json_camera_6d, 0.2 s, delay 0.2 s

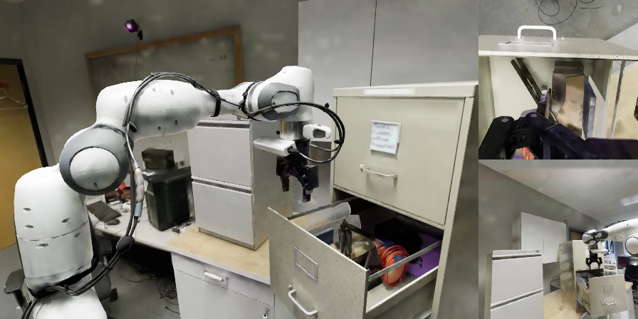R 160 104 753, 5 97 25, -47 -20 86, 88. Camera 789, -5 -96 -26
{"arm": {"position": [0.160, 0.104, 0.753], "rotation": [-0.882, 0.160, -0.443, -0.468, -0.204, 0.860], "gripper": 0.088}}

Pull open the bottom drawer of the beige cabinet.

{"arm": {"position": [0.170, 0.166, 0.755], "rotation": [-0.882, 0.163, -0.441, -0.468, -0.203, 0.860], "gripper": 0.088}}
